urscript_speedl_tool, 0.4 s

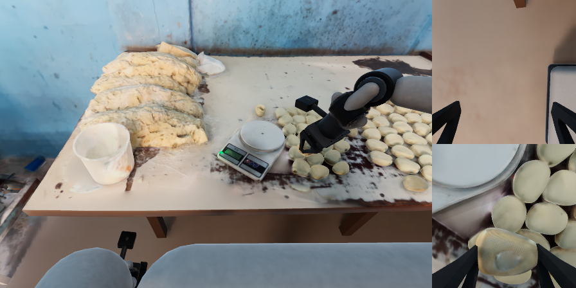R 268 439 418, -15 95 27, 85 -1 52, 53. L -281 742 175, -22 92 32, 97 24 -1, 89. Base. Camera 515, 0 72 70, 100 0 0

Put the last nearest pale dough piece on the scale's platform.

speedl(in_tool([0.217, -0.091, 0.095, 0.07, -0.01, -0.12]), a=5) # right
rq_move(109) # right
speedl(in_tool([0.000, 0.000, 0.000, 0.00, 0.00, 0.00]), a=5) # left
rq_move(2) # left
set_base([0.000, 0.000, 0.000])
